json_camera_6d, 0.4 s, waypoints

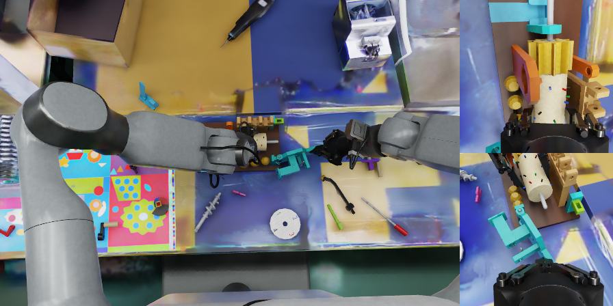R 229 -1 1111, -46 13 88, 24 -94 26, 0. L 74 -30 1117, 29 -8 95, -2 -100 -8, 50. Camera 1135, 0 -26 -96
{"right": {"position": [0.229, -0.001, 1.111], "rotation": [-0.858, -0.325, -0.398, 0.236, -0.937, 0.256], "gripper": 0.000}, "left": {"position": [0.074, -0.030, 1.117], "rotation": [-0.955, -0.003, 0.296, -0.022, -0.997, -0.080], "gripper": 0.050}}

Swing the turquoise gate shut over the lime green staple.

{"right": {"position": [0.204, -0.045, 1.123], "rotation": [-0.859, -0.320, -0.399, 0.233, -0.939, 0.253], "gripper": 0.000}, "left": {"position": [0.074, -0.030, 1.117], "rotation": [-0.956, -0.003, 0.295, -0.022, -0.997, -0.080], "gripper": 0.008}}
